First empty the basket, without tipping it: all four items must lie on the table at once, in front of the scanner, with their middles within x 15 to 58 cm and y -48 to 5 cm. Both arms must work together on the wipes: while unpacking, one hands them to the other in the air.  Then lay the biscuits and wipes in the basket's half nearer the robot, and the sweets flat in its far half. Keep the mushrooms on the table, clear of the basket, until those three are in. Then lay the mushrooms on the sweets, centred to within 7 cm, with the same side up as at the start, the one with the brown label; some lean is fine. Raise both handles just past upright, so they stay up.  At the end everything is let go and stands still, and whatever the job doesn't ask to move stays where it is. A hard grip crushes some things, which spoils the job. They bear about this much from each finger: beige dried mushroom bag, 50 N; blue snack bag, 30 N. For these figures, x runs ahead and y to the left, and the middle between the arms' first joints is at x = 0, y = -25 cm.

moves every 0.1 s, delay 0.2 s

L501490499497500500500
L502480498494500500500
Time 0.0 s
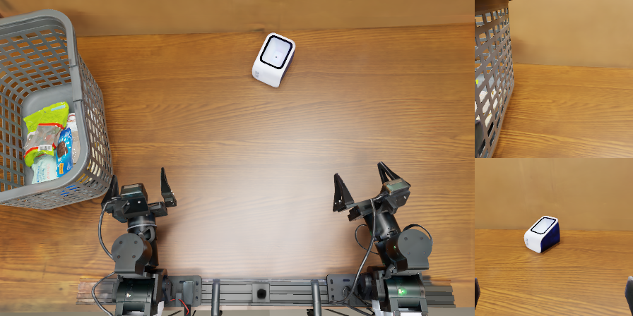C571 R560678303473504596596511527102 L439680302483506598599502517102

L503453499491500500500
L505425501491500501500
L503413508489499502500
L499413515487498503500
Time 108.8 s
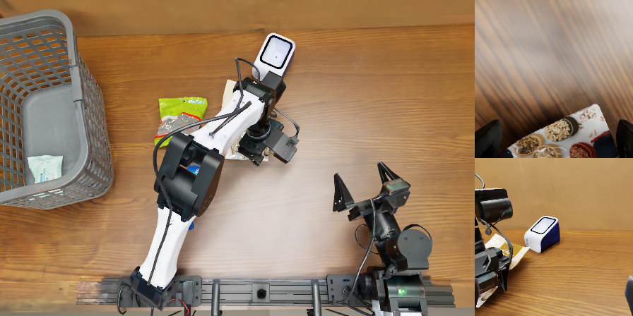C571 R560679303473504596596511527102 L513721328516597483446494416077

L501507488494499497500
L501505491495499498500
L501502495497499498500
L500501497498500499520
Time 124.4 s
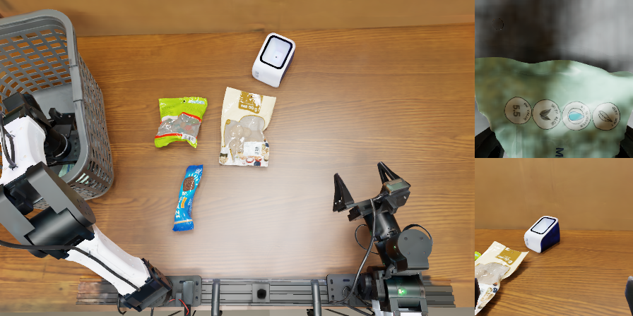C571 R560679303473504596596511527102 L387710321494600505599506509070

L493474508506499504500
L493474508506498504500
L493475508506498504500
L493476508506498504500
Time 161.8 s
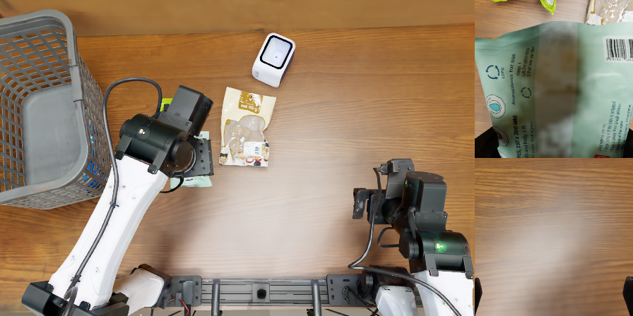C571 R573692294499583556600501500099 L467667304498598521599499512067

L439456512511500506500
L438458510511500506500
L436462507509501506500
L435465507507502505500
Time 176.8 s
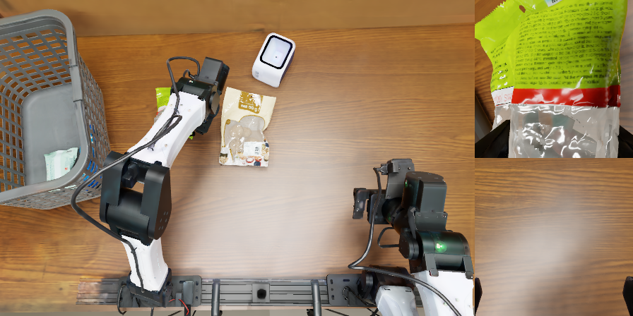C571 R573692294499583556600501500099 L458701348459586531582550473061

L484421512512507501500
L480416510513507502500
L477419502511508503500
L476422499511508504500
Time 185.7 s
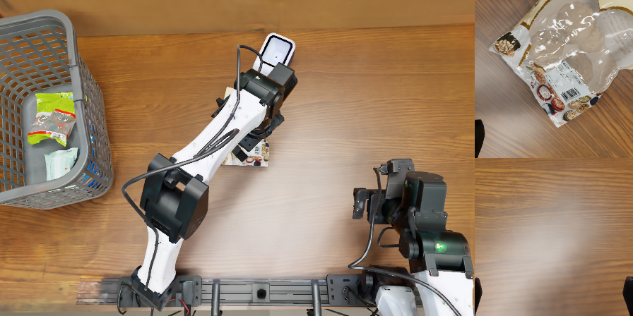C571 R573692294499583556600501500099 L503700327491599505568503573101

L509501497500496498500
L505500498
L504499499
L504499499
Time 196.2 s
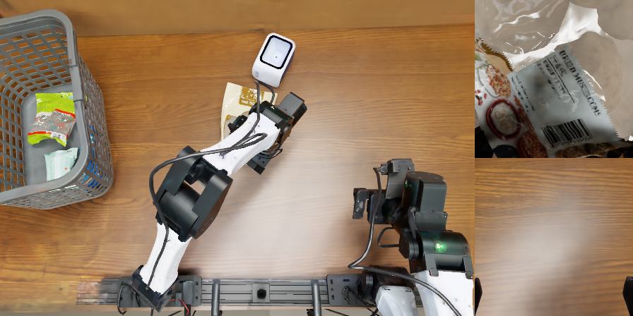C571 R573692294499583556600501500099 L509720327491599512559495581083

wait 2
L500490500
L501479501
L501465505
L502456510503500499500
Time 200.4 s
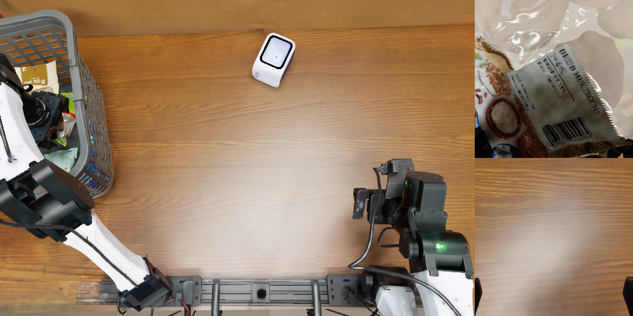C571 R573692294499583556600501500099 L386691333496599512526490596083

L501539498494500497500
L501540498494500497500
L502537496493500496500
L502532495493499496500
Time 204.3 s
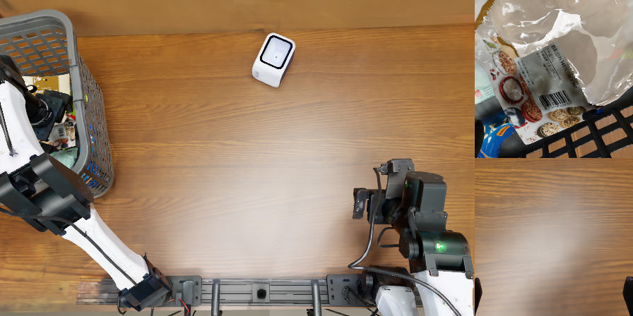C571 R573692294499583556600501500099 L385693334498600507525493597102

L484448505512519514500
L482434507515525520500
L483428509517528524500
L488430512515529525500
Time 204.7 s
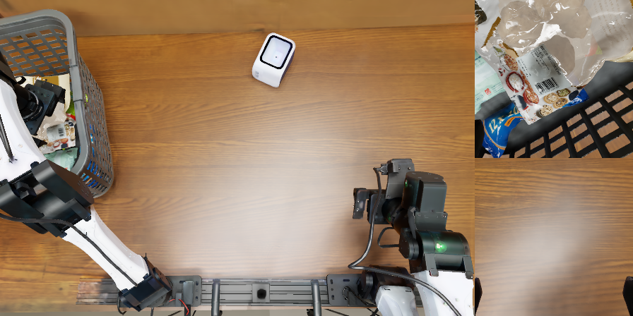C571 R573692294499583556600501500099 L383681335491598516536488593102

L494436513513529525500
L501441517511529525500
L507442518510529525500
L513445519509527524500
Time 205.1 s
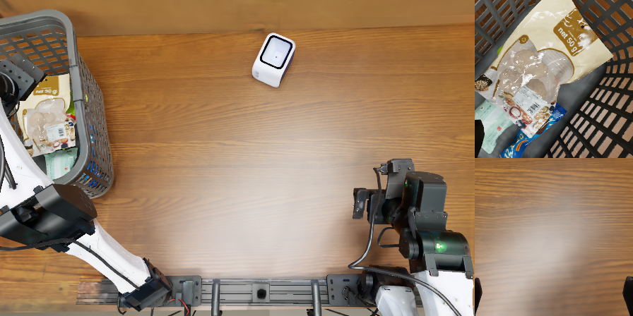C571 R573692294499583556600501500099 L379658340474588540562484577102

L515448517509525523500
L513462514506520518500
L512473513504516514500
L509496520502517512495
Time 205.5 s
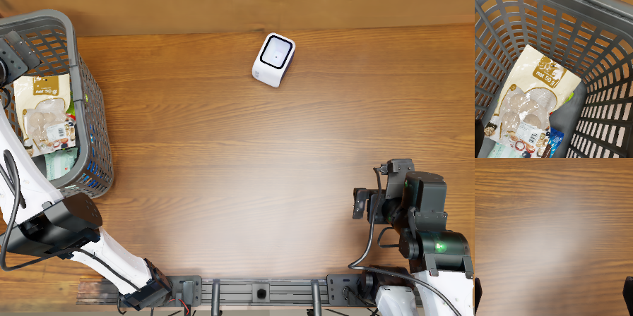C571 R573692294499583556600501500099 L382640346466575557581493558102

L507514526500519512495
L508529521495518509491
L510537517493516506491
L509528511494512503491
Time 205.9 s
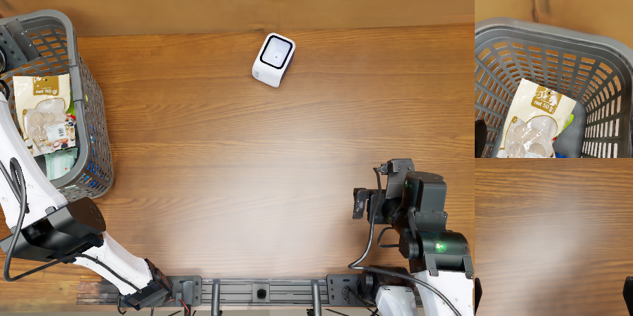C571 R573692294499583556600501500099 L382635352463565566588502547096

L509518505496509501491
L508509503498507500491
L508509502498506500491
L507509502499505499491
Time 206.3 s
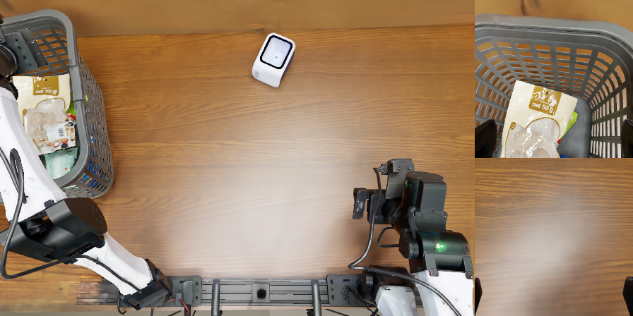C571 R573692294499583556600501500099 L383641355466567566592508539082

L507509502499504499491
L506507502499504499491
L504504502499503499491
L502501501500501500491
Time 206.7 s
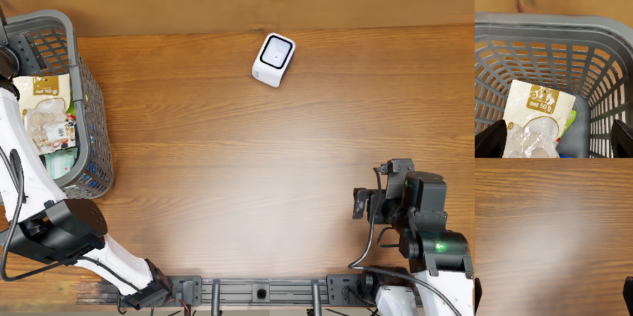C571 R573692294499583556600501500099 L384643355468568566593508537069

L501501501500500500491
L500501500500500500491
L499500500500500500491
L499500500500500500491
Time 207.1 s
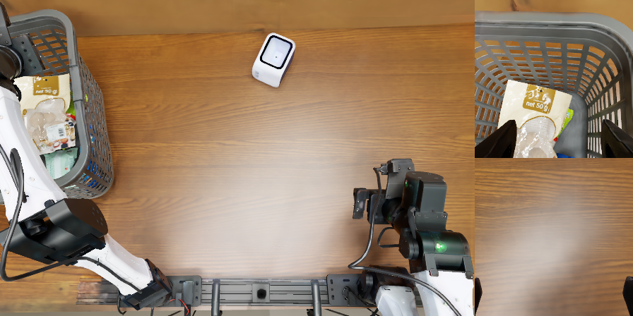C571 R573692294499583556600501500099 L385644356469568567594508534055

L499499500500499500491
L499500500500499500494
hold
hold
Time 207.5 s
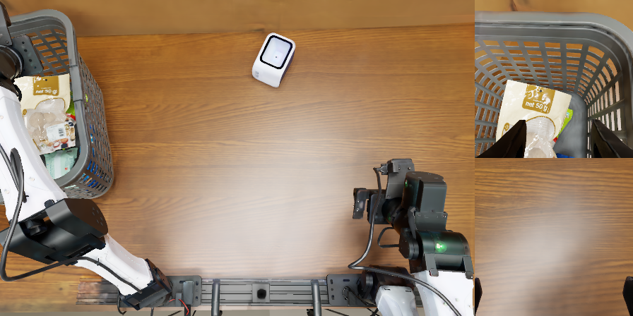C571 R573692294499583556600501500099 L385644356470568567594508534042

hold
L504502510501501499500
L510504520503502499500
L519508536505504498495
L525516546505505495495
L528526549503505493495
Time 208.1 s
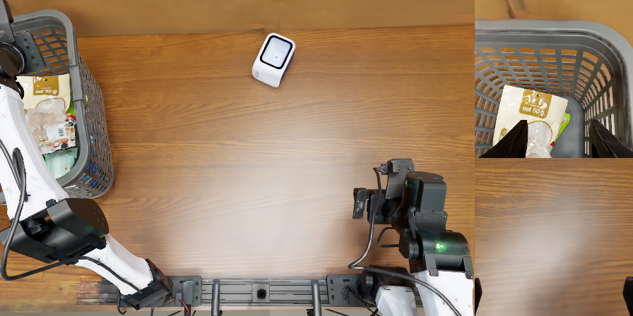C571 R573692294499583556600501500099 L387642359470565570594508533040

L527528550503505493500
L523520540503504494500
L517512530503503495500
L508506519502501496500
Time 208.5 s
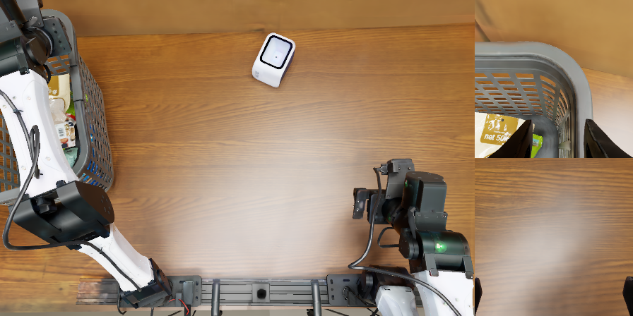C571 R573692294499583556600501500099 L397648373478563574596503526034

L502504513502500497500
L500505509
L500508509
L500509508
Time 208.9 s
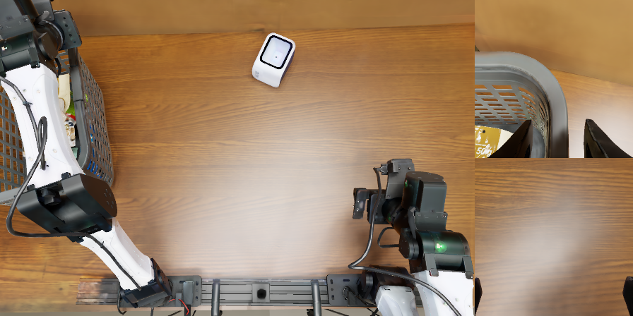C571 R573692294499583556600501500099 L400648377480561576597501525034

L500509507
L500508507
L500505505
L500500503
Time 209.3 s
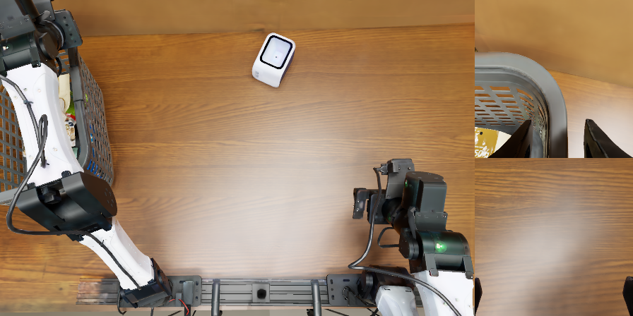C571 R573692294499583556600501500099 L400649378481562576597500525034

L500497501
L500497500
hold
hold
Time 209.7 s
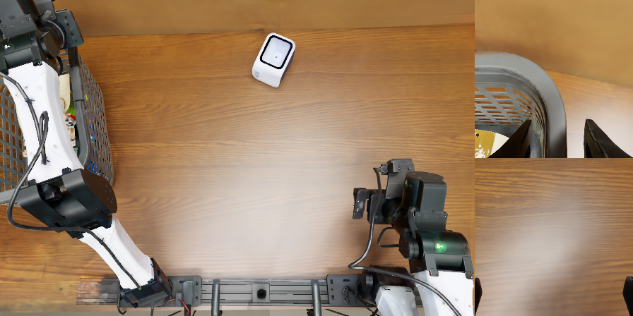C571 R573692294499583556600501500099 L400650379481562576597499525034

hold
L500504500
L500508500
L500513499
L502520496497500499500
L502519494497500499500
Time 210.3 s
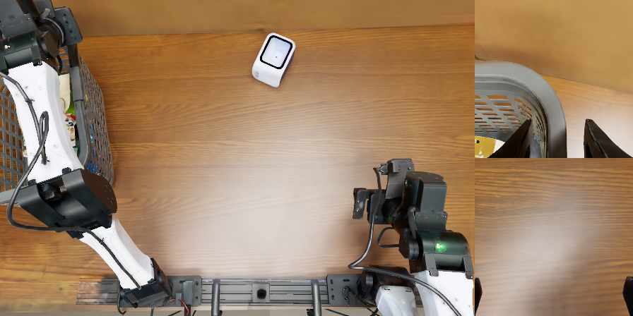C571 R573692294499583556600501500099 L400649380481559578597499525034

L502516493
L502507492
L503500491
L503494491
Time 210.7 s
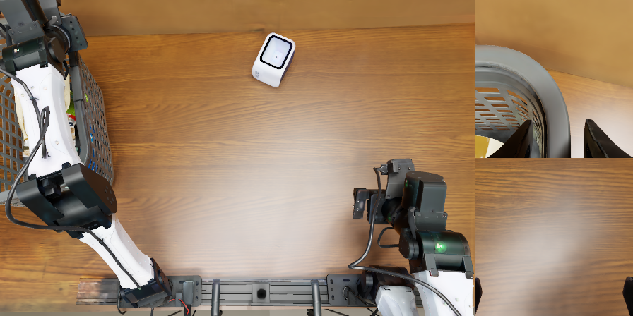C571 R573692294499583556600501500099 L400657381481562576597499525034

L503493491
L502493491
L503493491
L502492493
L501494496
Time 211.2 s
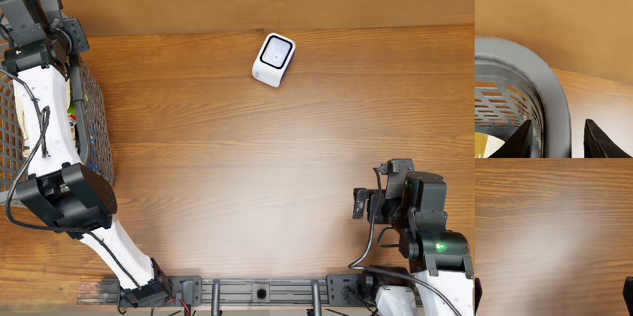C571 R573692294499583556600501500099 L400657380482562576597498525034

L500498498
L500503499
L500504499
L500502500
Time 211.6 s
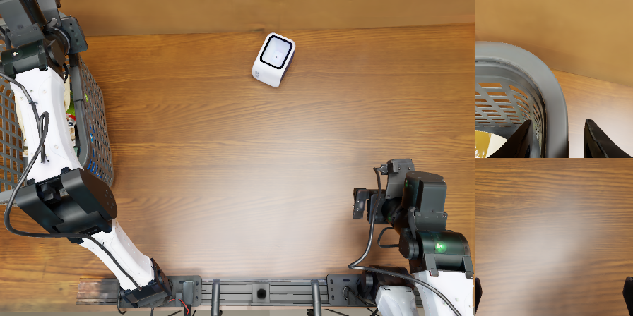C571 R573692294499583556600501500099 L400655379481561577597499525034

hold
hold
L499500500500500500483
L499500500500500500483
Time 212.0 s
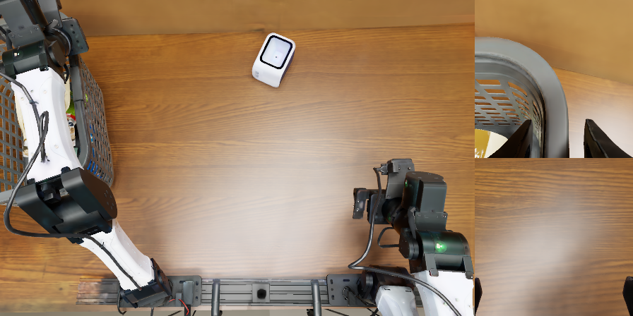C571 R573692294499583556600501500099 L400656379481562576597499525034

L500500500500500500492
hold
hold
hold
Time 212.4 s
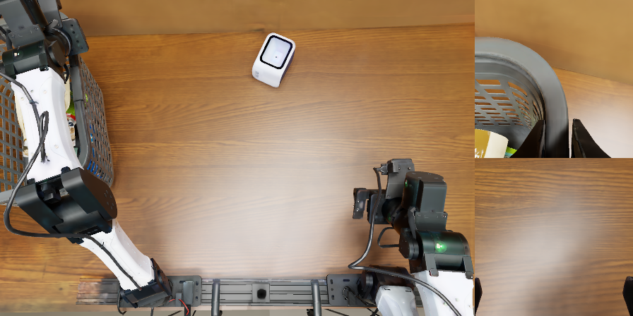C571 R573692294499583556600501500099 L400656379481562576597499525018

L500502500
L500505500
L500505500
L500505500
L500505500499500500495
L500505499499500500495
L500505500
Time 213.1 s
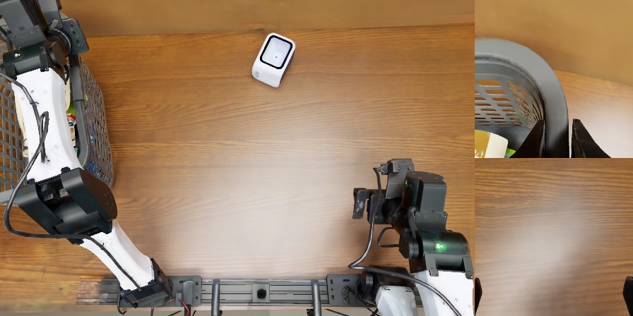C571 R573692294499583556600501500099 L400656379481561577597499525017

L500505500
L500505500
L500504500499500500507
L500504500
L500504500
L500504500
L500504500
L500504500
L500504500
L500504500
L500504500
L500504500
L500504500
L500504500
L500504500
L499499502500500500500
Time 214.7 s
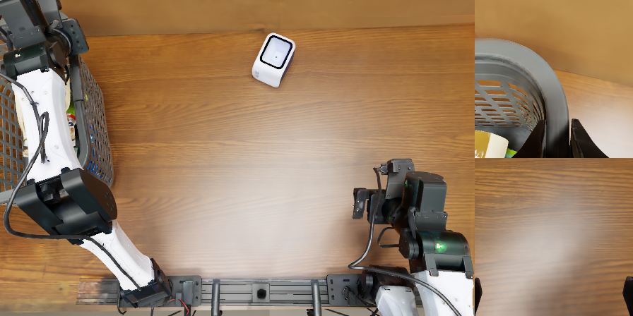C571 R573692294499583556600501500099 L400656379481561577597499525016

L499495504502500501500
L499490503504500501500
L499486502506500502500
L500482500507500502500
L500479497508500502500
L501476494509500502500
L502473492509500502500
L502473492508500502500
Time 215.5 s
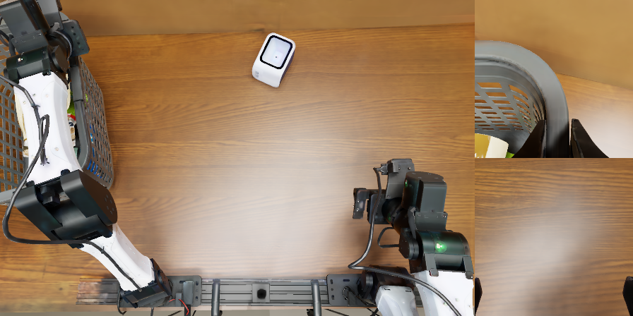C571 R573692294499583556600501500099 L400656379480558579597499525016

L501474494506500502500
L499474496506500501500
L499473496506499501500
L499473496506499502500
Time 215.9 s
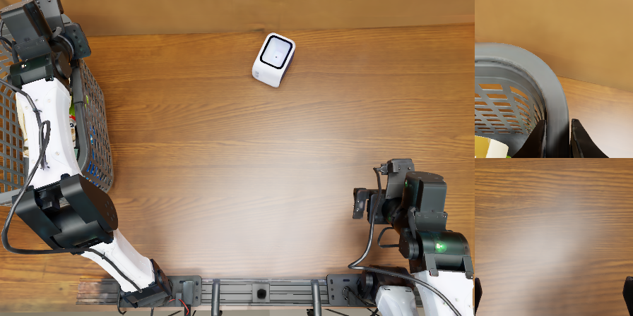C571 R573692294499583556600501500099 L401655378481556581597499524016

L499473496506499502500
L498474496506499501500
L498475497506499501500
L498476498505499502500
L499479498505499501500
L498484500504499501500
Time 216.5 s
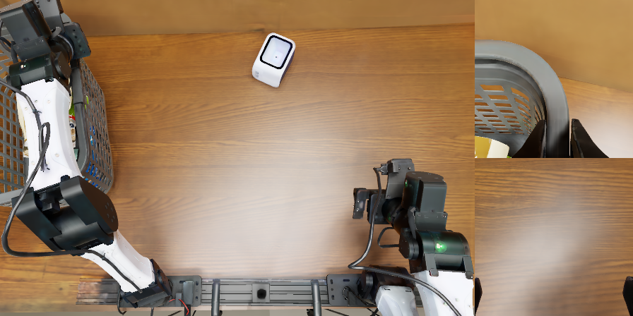C571 R573692294499583556600501500099 L402654377481555581597499524016

L497489501503499501500
L497495503
L498497503
L498497503
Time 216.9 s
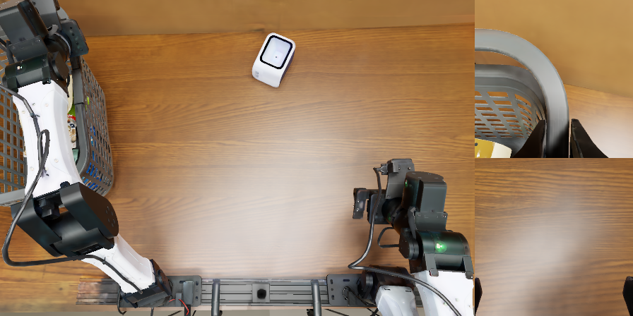C571 R573692294499583556600501500099 L402650376481553583597498523016

L498498503
L498498503
L499500503
L499501502
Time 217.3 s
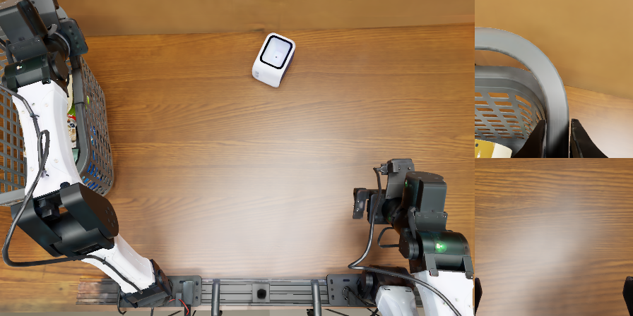C571 R573692294499583556600501500099 L402649376481552583597498524016

L499503502
L500505502
L500505502
L500506501
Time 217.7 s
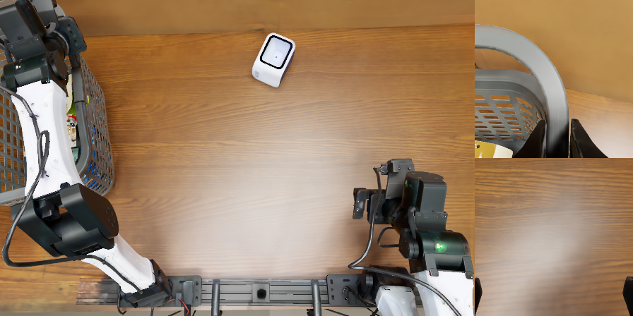C571 R573692294499583556600501500099 L402648377480551584597499524016

L500506501
L500506502499501500519
L500506501499501500519
L501510500497501499510
L501515498495501499500
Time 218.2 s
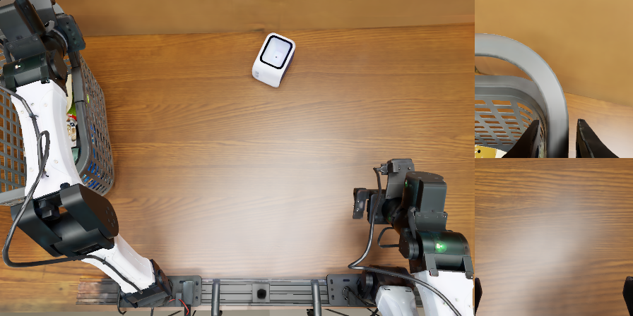C571 R573692294499583556600501500099 L401646377479548585597499524029

L501515498495500499500
L500512500496500499500
L498513502494498503500
L497514505492496506500
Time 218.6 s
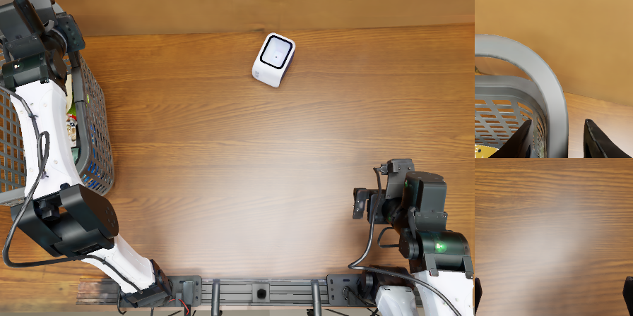C571 R573692294499583556600501500099 L402646377479549585597499524034

L493514508488491514500
L494512509485489521500
L493508510485488528500
L487504509486487533500
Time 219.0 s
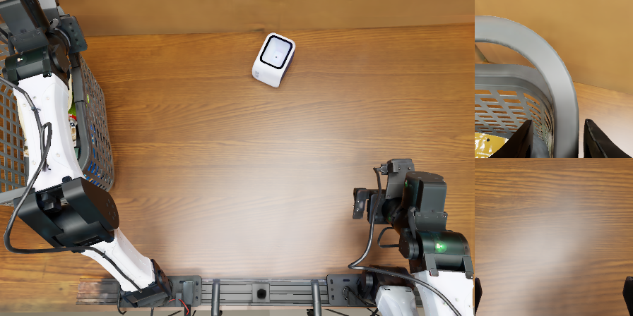C571 R573692294499583556600501500099 L401650378472556578596507529034

L482500507489487536500
L481497506490487539500
L483495503492487539505
L488502498489486538505
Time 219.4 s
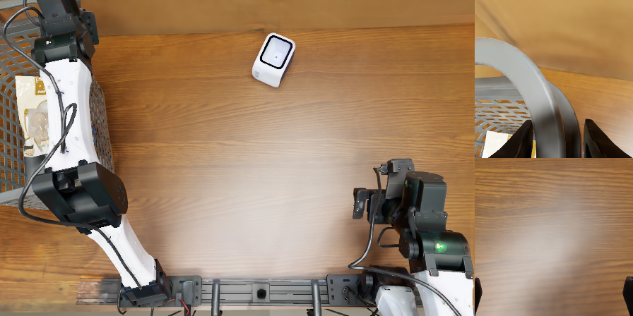C571 R573692294499583556600501500099 L399650383448551569585539536034

L491510490488482536500
L490508484489479535500
L492503478493476529500
L491497474497474523500
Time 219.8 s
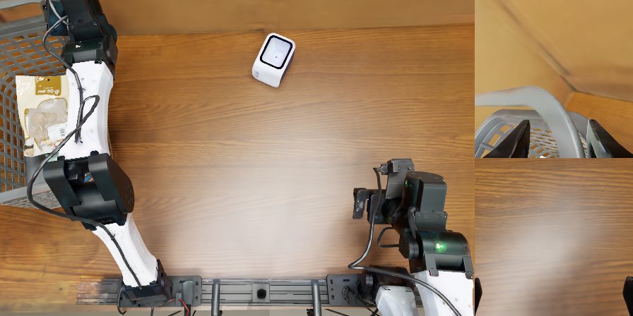C571 R573692294499583556600501500099 L396643386425521562559564550038

L490493470503475515500
L491493470507477509500
L494498471510480503500
L497504474511484499500
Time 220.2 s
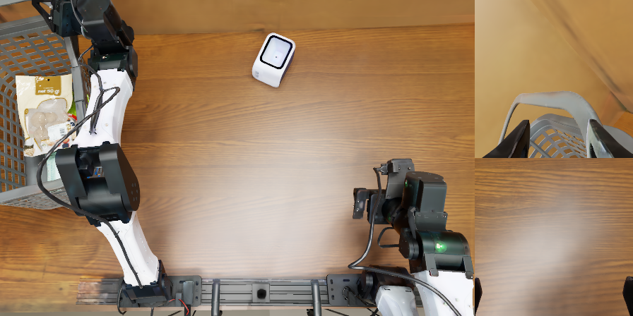C571 R573692294499583556600501500099 L396634380411493544530564570038

L500507476513487496500
L503506477517490494500
L506507477520493491500
L507508476523496490500
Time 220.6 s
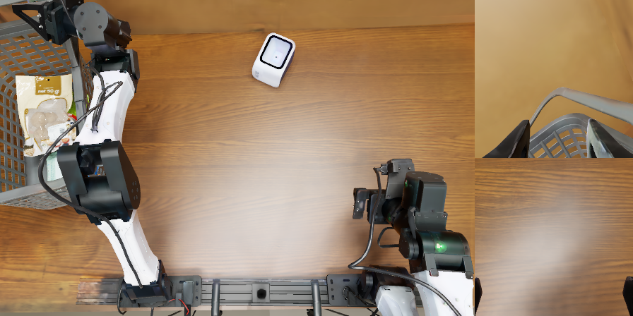C571 R573692294499583556600501500099 L393626370404485525516544588038

L508503471528498489500
L509492464533499489500
L509485461535500490500
L508486462535501491500
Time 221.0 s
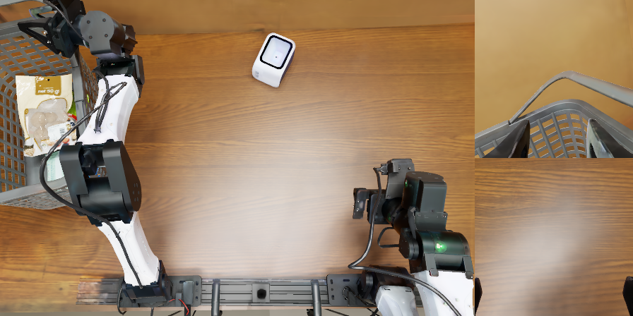C571 R573692294499583556600501500099 L394631364402490517514525596038

L507493471528501493500
L506498479523501495500
L506501488515501497500
L505502492508501498500
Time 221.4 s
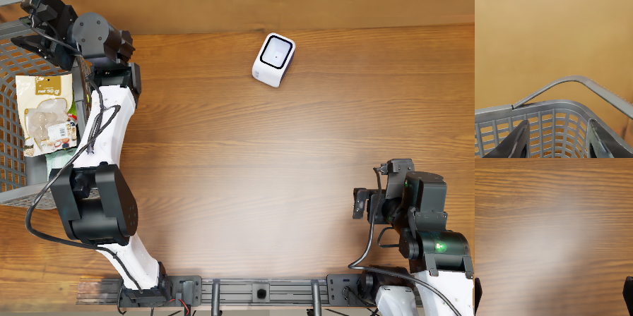C571 R573692294499583556600501500099 L395627353401493513513494599038

L505500494504501499500
L505499494
L505498495
L505498495
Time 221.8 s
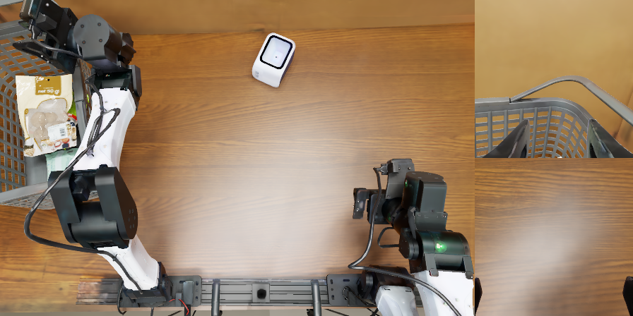C571 R573692294499583556600501500099 L396628352401494512513485598038

L504497496
L502498497
hold
hold
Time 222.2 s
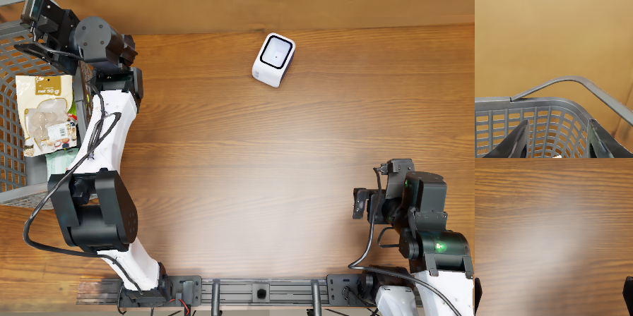C571 R573692294499583556600501500099 L397627351401494513514484598038

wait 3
L504502504495501501500
L509504507491502501500
L518509514482504502500
L524513519474505504500
